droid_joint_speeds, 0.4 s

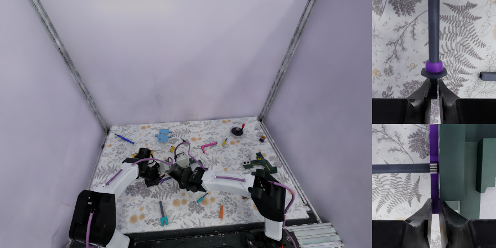R joints 58 109 78 -27 26 36, 282 49 73, 63 17 -76, 26 -97 -1, 10. L joints -14 92 59 -42 27 57, 291 185 58, 12 -49 -86, -97 -26 2, 9. Camera -95 53 879, 70 -5 -72, -9 -100 -2

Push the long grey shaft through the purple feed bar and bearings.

[0.01, 0.01, 0.00, 0.00, 0.03, -0.01, 0.73, 0.00, 0.00, 0.00, 0.00, 0.01, 0.00, 1.00]
